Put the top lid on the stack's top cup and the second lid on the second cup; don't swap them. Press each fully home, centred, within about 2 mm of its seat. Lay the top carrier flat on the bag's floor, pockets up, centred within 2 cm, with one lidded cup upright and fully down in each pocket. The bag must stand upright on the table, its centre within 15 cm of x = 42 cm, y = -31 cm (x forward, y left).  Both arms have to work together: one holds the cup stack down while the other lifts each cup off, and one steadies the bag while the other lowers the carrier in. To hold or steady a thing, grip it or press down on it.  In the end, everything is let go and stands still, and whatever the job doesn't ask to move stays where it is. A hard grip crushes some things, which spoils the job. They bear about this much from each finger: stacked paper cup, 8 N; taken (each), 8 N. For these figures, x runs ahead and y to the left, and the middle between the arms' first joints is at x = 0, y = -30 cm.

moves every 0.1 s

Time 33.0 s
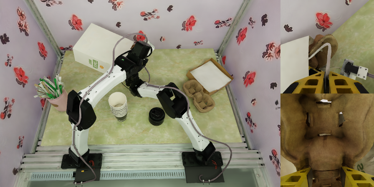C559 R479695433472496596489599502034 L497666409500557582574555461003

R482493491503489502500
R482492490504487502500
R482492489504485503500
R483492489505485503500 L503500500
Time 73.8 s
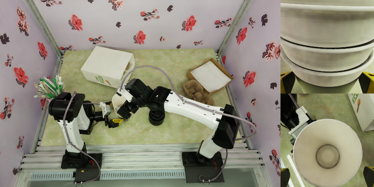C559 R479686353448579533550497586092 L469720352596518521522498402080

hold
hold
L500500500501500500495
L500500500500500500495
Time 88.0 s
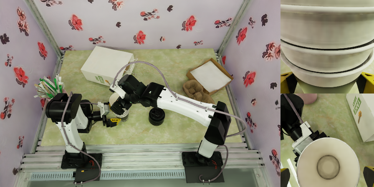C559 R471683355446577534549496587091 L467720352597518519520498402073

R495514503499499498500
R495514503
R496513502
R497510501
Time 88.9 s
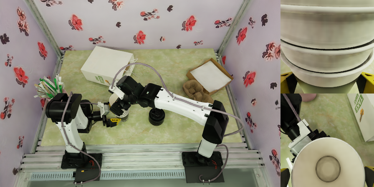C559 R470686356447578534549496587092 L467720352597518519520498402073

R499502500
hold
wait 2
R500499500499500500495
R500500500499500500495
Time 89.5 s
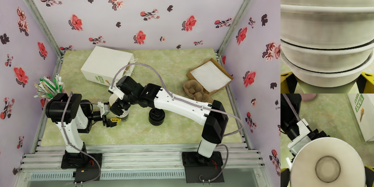C559 R470687356447578533549496587089 L467720352597518519520498402073

R500500500499500500495
hold
hold
hold
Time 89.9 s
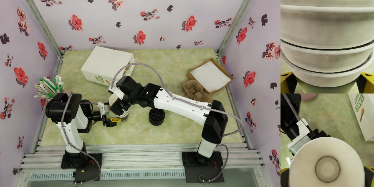C559 R470687356447578533549496587087 L467720352597518519520498402073

hold
hold
hold
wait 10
R501493500
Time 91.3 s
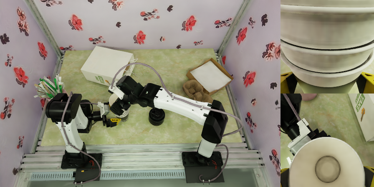C559 R470687356447578533548496587087 L467720352597518519520498402073

R500487500
R500482500
R501481500
R502489499
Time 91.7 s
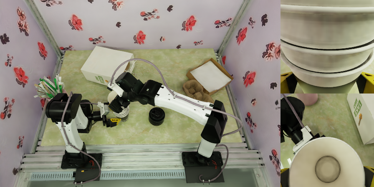C559 R469680356446577533548496587087 L467720352597518519520498402073

R502497499
R503503499
R502504499
R501502500
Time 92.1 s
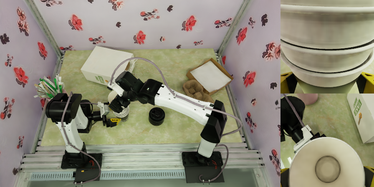C559 R469680356447578533548496587087 L467720352597518519520498402073

hold
hold
R500488500
R500476500
R500460500
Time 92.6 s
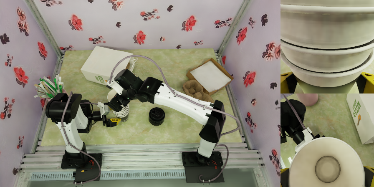C559 R469678356447578533548496587087 L467720352597518519520498402073

R502452499
R505457498
R507467496498501496500
R508488495497501494500
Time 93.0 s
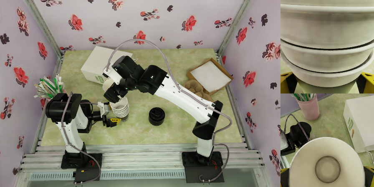C559 R467657358443574535549496587087 L467720352597518519520498402073

R508503495497501493500
R508512495497501494500
R505510497498501496500
R503506499
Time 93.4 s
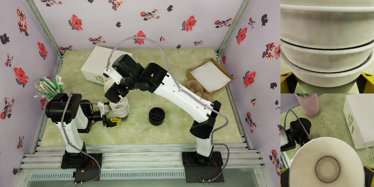C559 R469658357446577533549496587087 L467720352597518519520498402073

R502505499
R502505500
R502505500
R502504500
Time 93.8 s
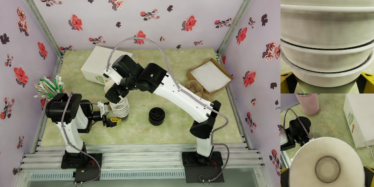C559 R469659357447578533549497587087 L467720352597518519520498402073

R501501500
R501498500
R501498501
R501498500
R501497500
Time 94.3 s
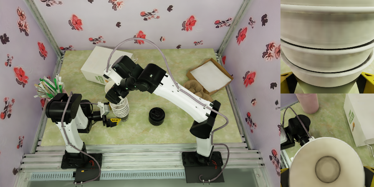C559 R469660357448579532549497587087 L467720352597518519520498402073

R501496500
R501496501
R501496501
R501496501
R514493504501502501500
R528490507500504501500
R540488509500505501500
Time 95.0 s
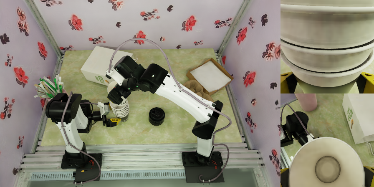C559 R473661358449579533551497586087 L467720352597518519520498402073

R546485512501506502500
R545489509500505502500
R542496506499504501500
R540502506499503501500
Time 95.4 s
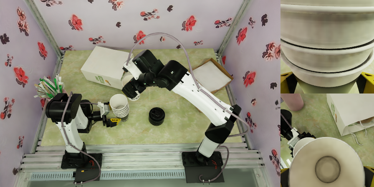C559 R490658362453579539560497580087 L467720352597518519520498402073

R538505506499502501500
R535507507500501502500
R532507509501501504500
R529508509502500504500
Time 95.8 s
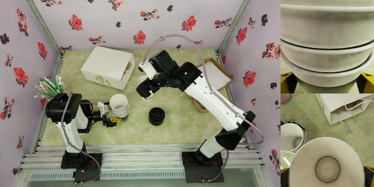C559 R506663365458581541566497575087 L467720352597518519520498402073

R527511511502500505500
R525512511503500505500
R524514512503500505500
R523515512503499504500
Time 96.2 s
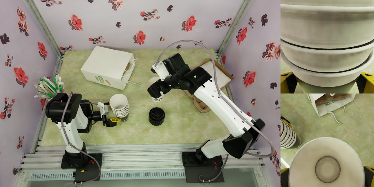C559 R519670368461582542572498570087 L467720352597518519520498402073

R522516513504499505500
R521517513504499505500
R521518512504499504500
R520517513505499504500
